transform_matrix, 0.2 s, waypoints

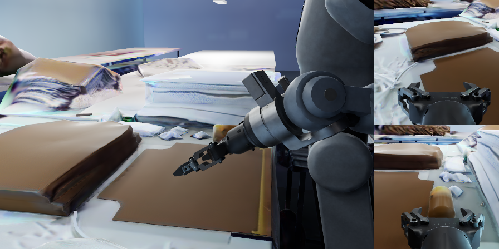R 309 -253 50, 85 10 -51, 12 -99 0, 93. L 310 318 125, 79 -24 -56, -29 -96 0, 103. Camera 101 989 398, 29 -92 -25, -95 -30 -1
right matrix: 0.509 0.124 0.852 0.309 0.067 -0.992 0.104 -0.253 0.858 0.004 -0.514 0.050; gripper: 0.093
left matrix: 0.538 -0.291 0.791 0.310 -0.163 -0.957 -0.241 0.318 0.827 0.001 -0.562 0.125; gripper: 0.103

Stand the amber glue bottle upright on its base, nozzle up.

right matrix: 0.516 0.129 0.847 0.320 0.071 -0.992 0.108 -0.253 0.854 0.004 -0.521 0.042; gripper: 0.092
